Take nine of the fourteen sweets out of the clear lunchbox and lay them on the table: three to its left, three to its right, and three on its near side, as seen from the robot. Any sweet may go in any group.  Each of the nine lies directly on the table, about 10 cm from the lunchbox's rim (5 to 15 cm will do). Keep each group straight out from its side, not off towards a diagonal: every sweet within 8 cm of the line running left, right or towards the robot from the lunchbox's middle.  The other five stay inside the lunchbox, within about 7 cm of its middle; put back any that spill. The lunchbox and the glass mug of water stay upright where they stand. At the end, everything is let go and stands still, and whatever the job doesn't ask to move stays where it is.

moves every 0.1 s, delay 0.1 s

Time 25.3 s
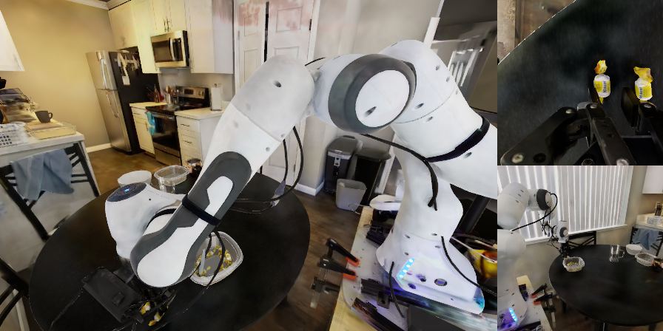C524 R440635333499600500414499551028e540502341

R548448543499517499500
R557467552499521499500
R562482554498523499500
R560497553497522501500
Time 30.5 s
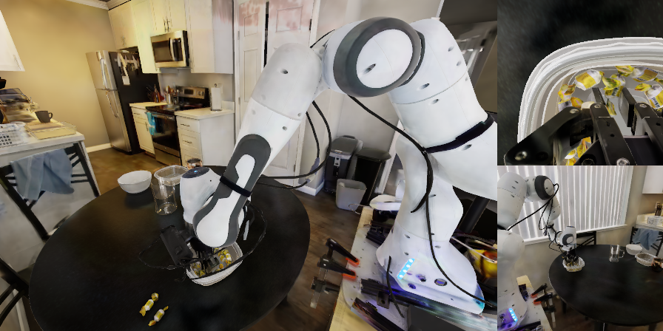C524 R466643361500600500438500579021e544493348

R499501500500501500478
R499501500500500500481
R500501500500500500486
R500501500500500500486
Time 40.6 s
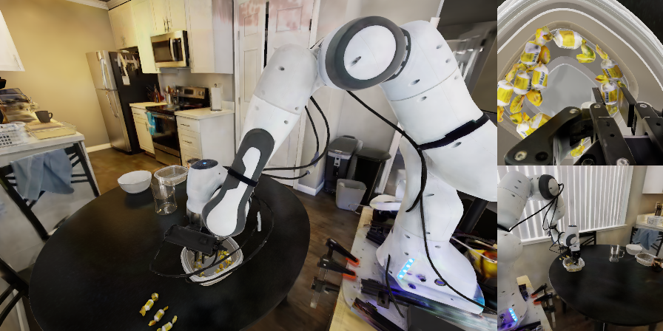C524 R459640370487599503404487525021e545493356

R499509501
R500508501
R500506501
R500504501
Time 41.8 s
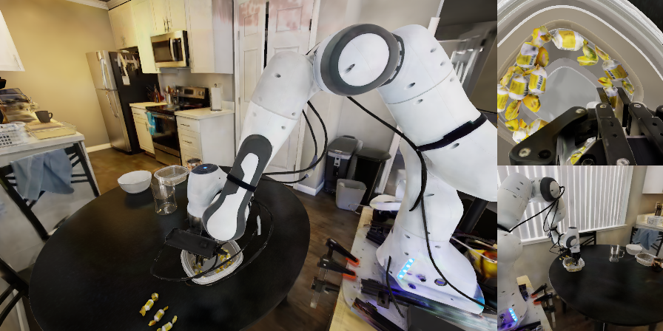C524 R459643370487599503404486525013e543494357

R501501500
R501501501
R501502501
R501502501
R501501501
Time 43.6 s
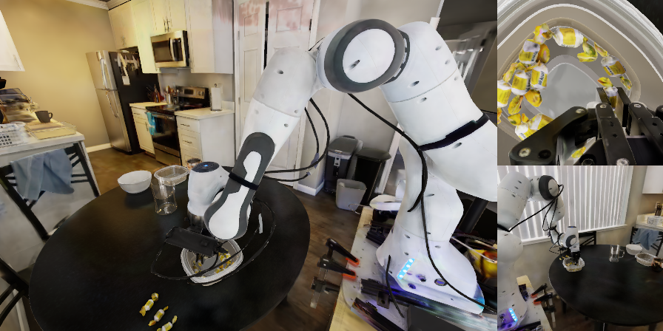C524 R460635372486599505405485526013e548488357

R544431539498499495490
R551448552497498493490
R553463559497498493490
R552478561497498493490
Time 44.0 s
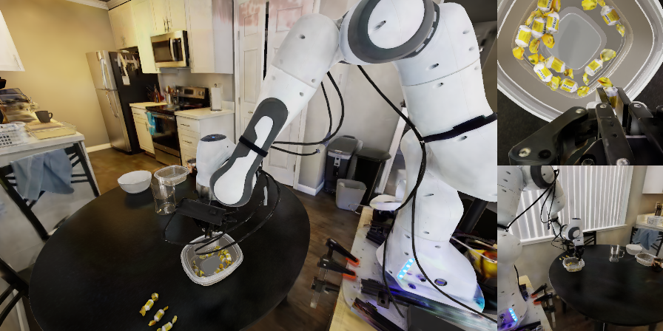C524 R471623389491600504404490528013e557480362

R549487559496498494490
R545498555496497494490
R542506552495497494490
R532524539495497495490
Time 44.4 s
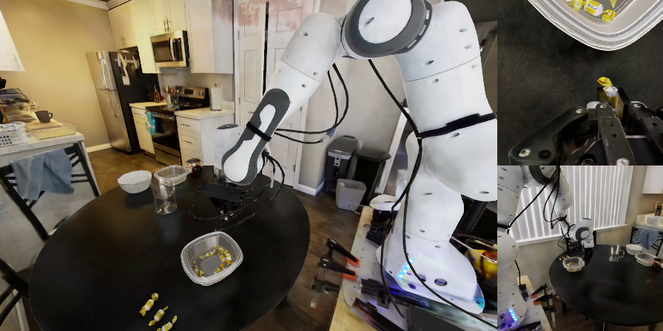C524 R484625409498600504404497528013e559480369

R523542528495498496490
R511547513496498498490
R499546503497498500490
R492529498497498502490
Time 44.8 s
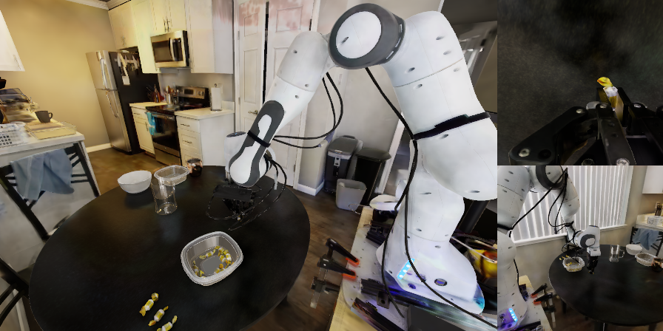C524 R491637416503600502404502527013e556484374

R489512496497498503490
R489498497497499503490
R490491497497499504490
R492489497497499503490
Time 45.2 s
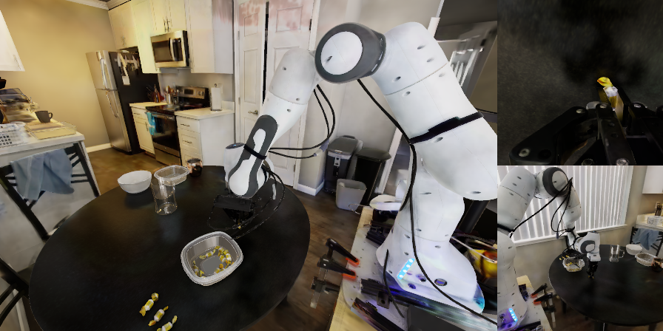C524 R490643416503600502404502527013e552489376

R493490496497499503490
R496493496497499502490
R499498497
R501501498
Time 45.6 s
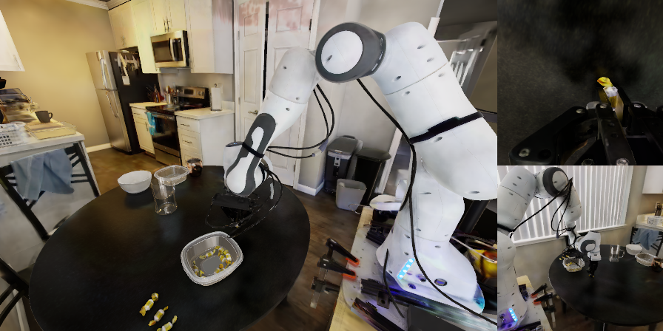C524 R488642415500600500404500526013e552489376

R502504498
R502503498
R501503498
R502503498
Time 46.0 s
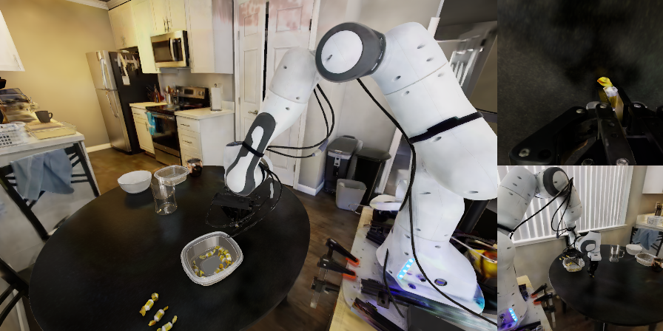C524 R488642415500600500404500526013e552489377

R502503498
R502503498
R502503498
R502503498
R501502499
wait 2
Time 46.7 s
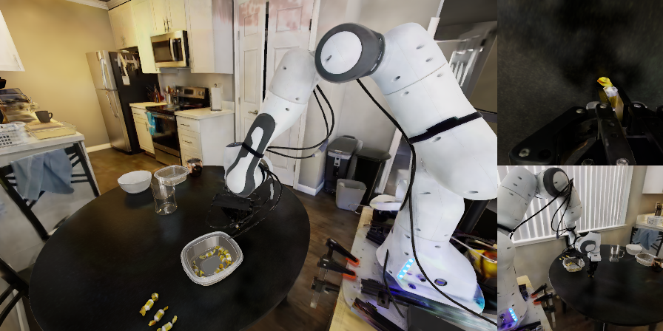C524 R488643415501600499403501526013e552489377

hold
hold
R500500500500500501515
R500499500500500501515
R500499500501500500515
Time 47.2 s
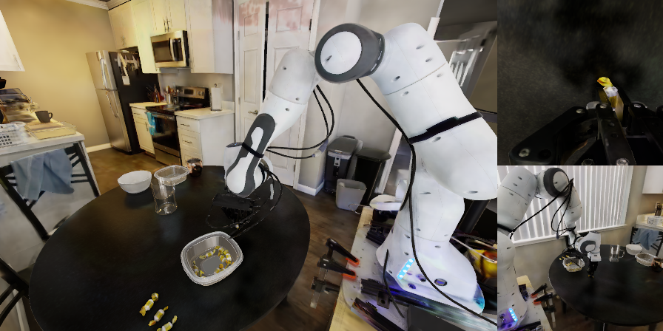C524 R488643414500600499403501526021e552489377

R500498501501500500507
R504484498
R508470496
R507459493501493500500
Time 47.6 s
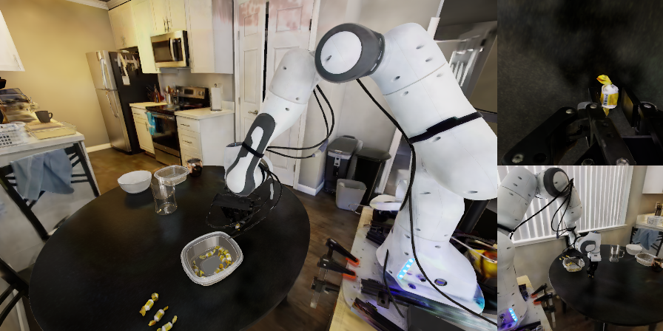C524 R488640415499600500403499526028e554487376

R507452491502487499500
R506453485503471496500
R504456481505459494500
R501464475506451493500
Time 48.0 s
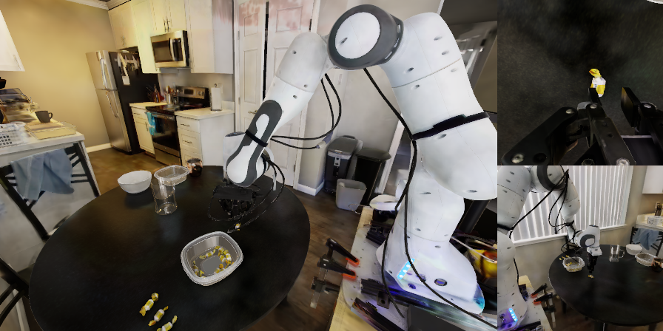C524 R486629411499600502400499497028e558481373

R498472471507448493500
R496479468507446493500
R495484468507446493500
R494487469508446492500
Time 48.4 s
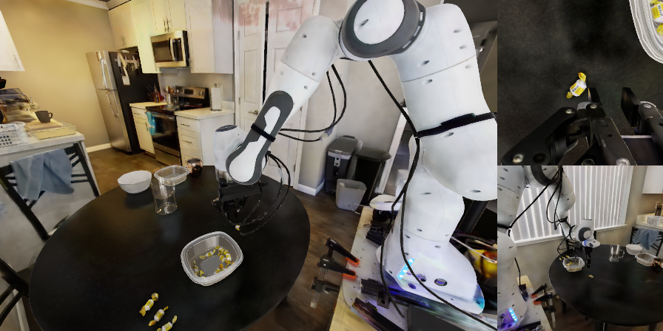C524 R481623402500600509417505445028e560478369

R493489470508446492500
R492490471508445493500
R491491471508445493500
R489493473509445494500
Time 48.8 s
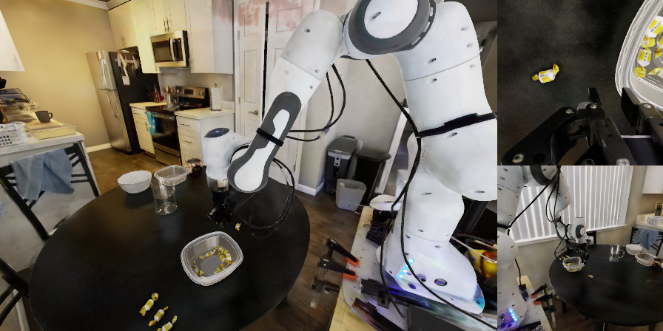C524 R477623392499599514454512412028e560478366

R488494473509446494500
R485496473508446495500
R483498473508445496500
R481503475507451497500
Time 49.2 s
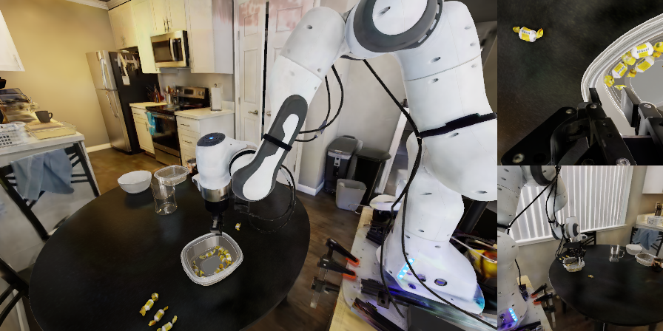C524 R472622381494598519515520403028e559478364

R480509476506458498500
R482520482505473499500
R483528488504484499500
R486528496503492500500
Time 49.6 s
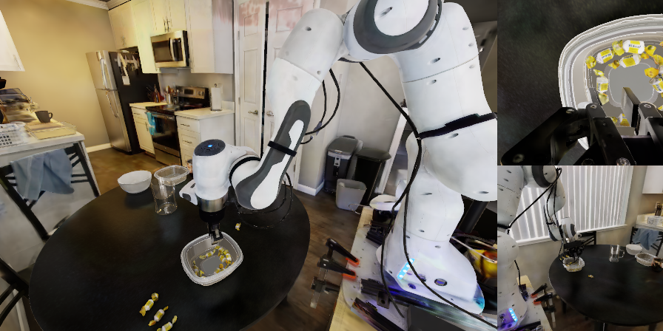C524 R469625375491598520540522411028e557480363

R487525502502496501500
R489516506503498501500
R491509508503498501500
R492503507503498502500
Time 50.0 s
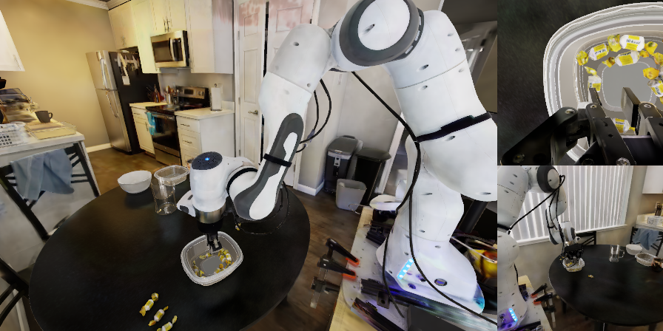C524 R468631374491598519543521412028e553484363

R493500506503498502500
R494500506503499502500
R495500506503499501500
R495504505
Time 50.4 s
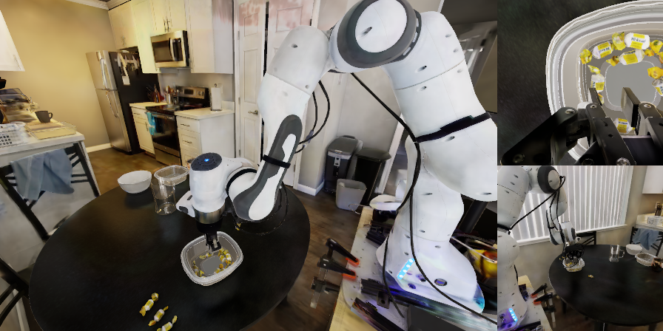C524 R467631375490598520544522413028e552484363

R496507503
R498507501
R499505501
R499503500
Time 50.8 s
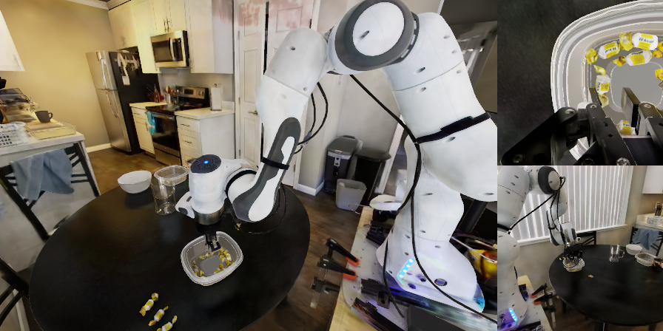C524 R466633375490597521545523413028e551485363

hold
hold
hold
hold
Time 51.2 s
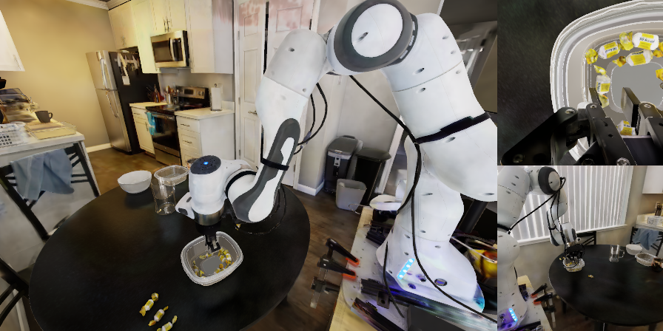C524 R466633375490597521544523413028e551486363

hold
hold
hold
hold
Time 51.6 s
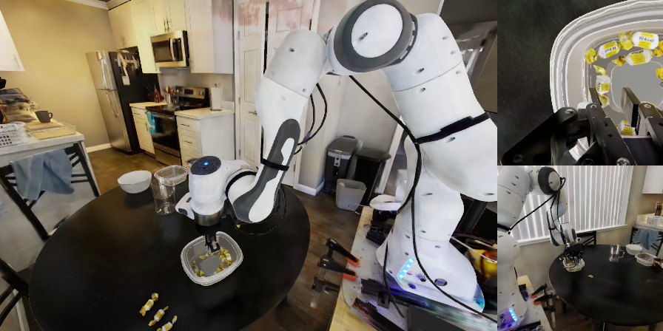C524 R466633375490597521543523413028e551486363

R499503501
R499506502
R499508503
R498509503
R498510503
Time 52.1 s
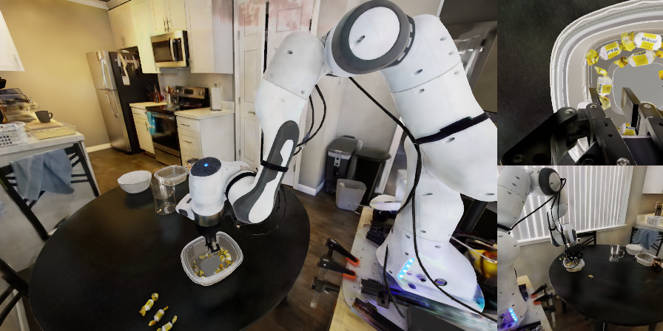C524 R466635376490597521543523413028e550487363

R497509502
R497509502
R497509502
R498509502
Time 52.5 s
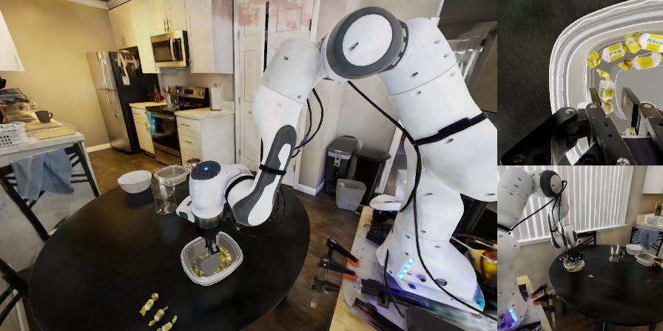C524 R466637377490597521543523413028e548489364

R498506502
R499504501
hold
hold
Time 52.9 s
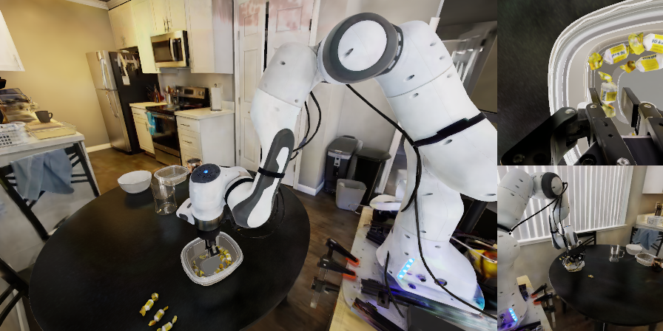C524 R465639377490597521543523413028e547490364

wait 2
R499502500
R499504501
R499507501
R499508501
R499509500
R500508500
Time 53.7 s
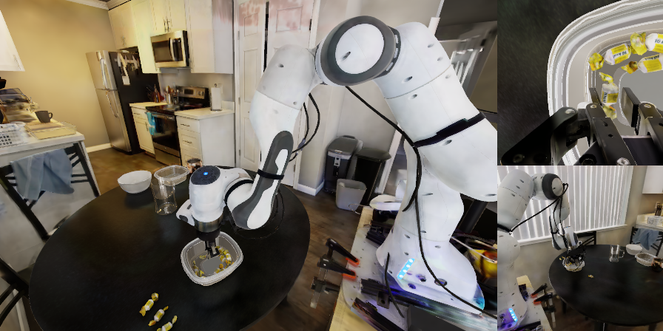C524 R465641377490597521543523413028e546491364

R500506500
R500504500
R499502500
hold
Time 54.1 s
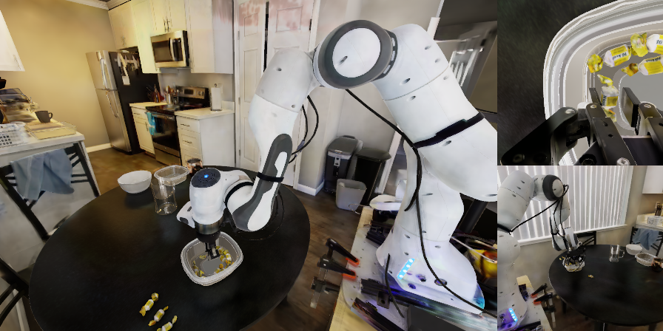C524 R465642377490597521543523413028e546492364

R500503500500501500472
R500503500500501500472
R500503500500500500475
R500502500500500500485
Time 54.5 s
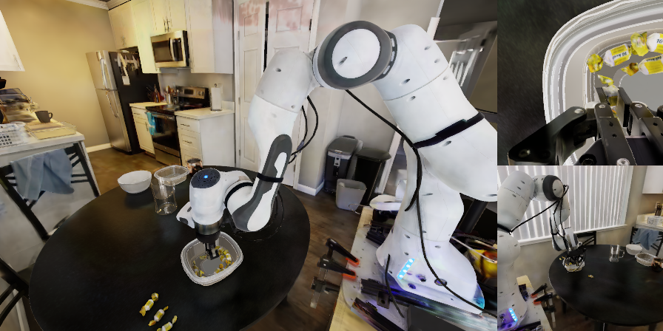C524 R465642377490597521543524413013e546493364

R501502500500500500487
R501502500500500500487
R501502500500500500487
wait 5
R507487497
R512472495
R519449498499497499490
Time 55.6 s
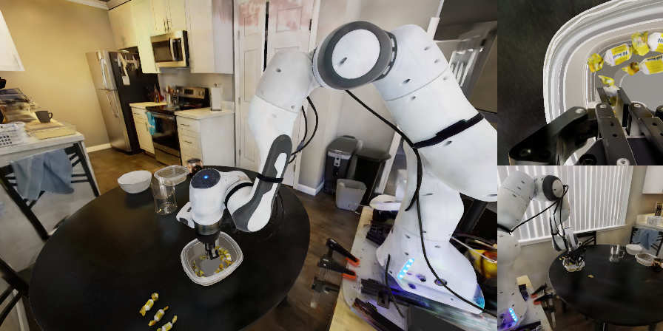C524 R465642377490597522543524413013e547491364

R526426502498495498490
R541424519495489495490
R557431537493484492490
R569452551492480490490
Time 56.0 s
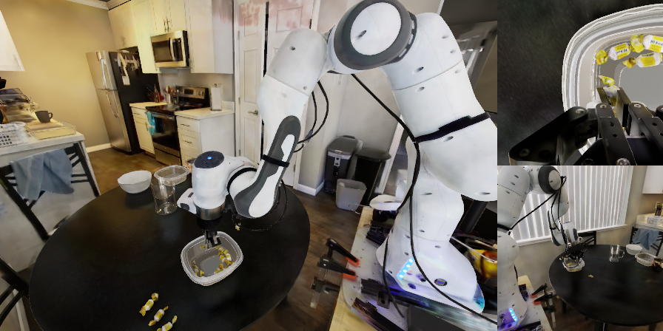C524 R470625384489598516552519417013e558481369

R575471557491478490490
R573491555491477490490
R569504550490477490490
R554526536491479491490
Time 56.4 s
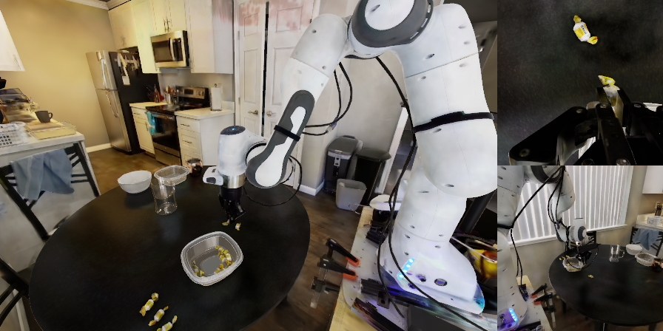C524 R490624404495600507569508428013e567477379

R540543524492481493490
R522549507493487495490
R508548498495491498490
R499530497497494500490
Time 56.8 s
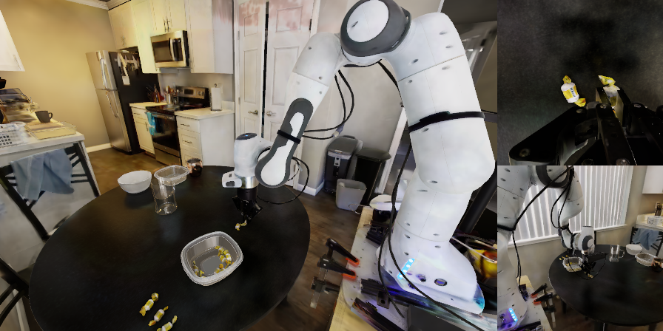C524 R499638408500600500577500436013e567481387

R495514499499495500490
R494500501500496500490
R495493502501497500490
R497491502501497500490
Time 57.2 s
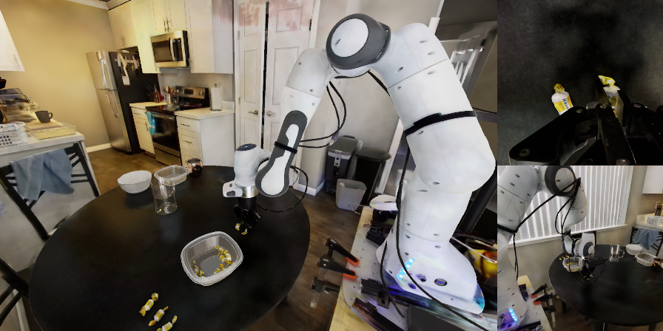C524 R498642408500600499577499437013e564485390

R499492502501497500490
R501496501
R503499501
R503502500
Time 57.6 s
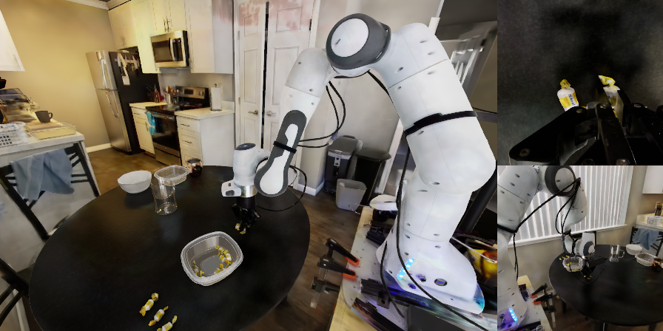C524 R497642408500600500579500438013e564485390

R502503500
R502503499
R501503499
R501502499
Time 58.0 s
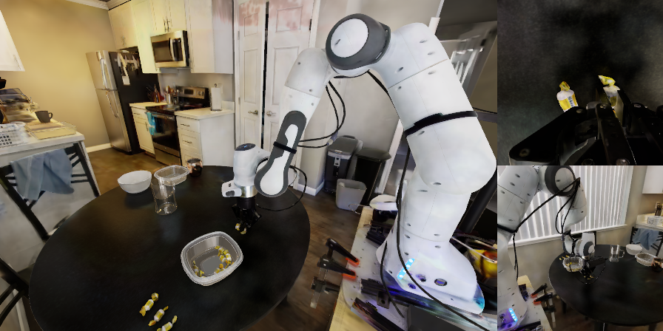C524 R498642409500600500579500439013e563486389

R501502499
R501502499
R501502499
R501502499
R501502499
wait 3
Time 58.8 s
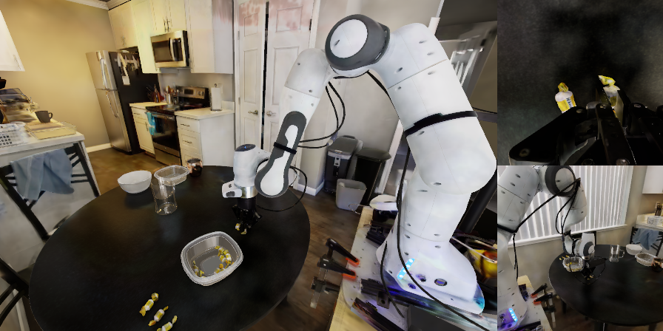C524 R498643408500600500579500439013e563486390

hold
hold
R500499500500500500515
R500499500500500500515
